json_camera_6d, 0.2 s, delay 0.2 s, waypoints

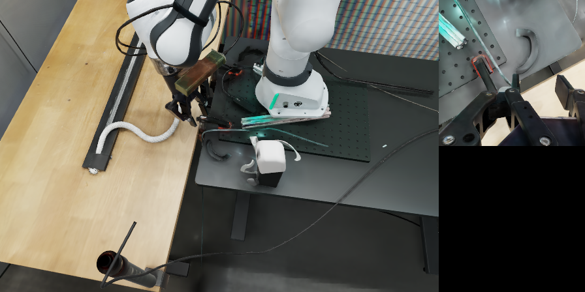R -56 -79 887, 30 68 67, -64 67 -39, 46. Camera 887, 0 -45 -89
{"arm": {"position": [-0.056, -0.079, 0.887], "rotation": [0.711, 0.312, -0.631, -0.636, 0.667, -0.387], "gripper": 0.046}}

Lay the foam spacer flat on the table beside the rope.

{"arm": {"position": [-0.028, -0.014, 0.935], "rotation": [0.670, 0.338, -0.661, -0.672, 0.656, -0.345], "gripper": 0.046}}
